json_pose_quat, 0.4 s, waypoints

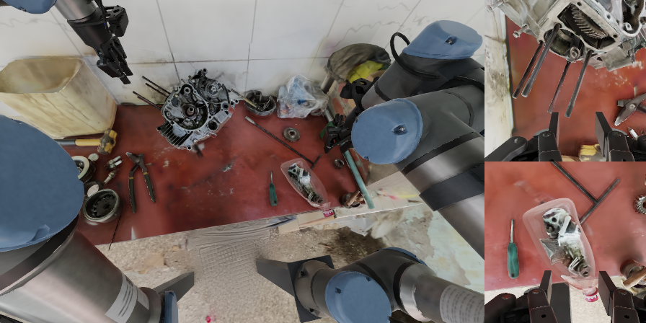R 371 -378 261, -1 0 -100, -13 -99 0, 46. L 704 239 281, -2 -14 -99, -100 5 1, 36. Camera 146 -24 697, 44 -14 -89, -15 -99 8
{"right": {"position": [0.371, -0.378, 0.261], "rotation": [0.000, -0.998, 0.064, 0.003], "gripper": 0.046}, "left": {"position": [0.704, 0.239, 0.281], "rotation": [0.054, 0.689, -0.722, 0.044], "gripper": 0.036}}

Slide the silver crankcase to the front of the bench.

{"left": {"position": [0.737, 0.175, 0.256], "rotation": [0.056, 0.583, -0.810, 0.040], "gripper": 0.037}}
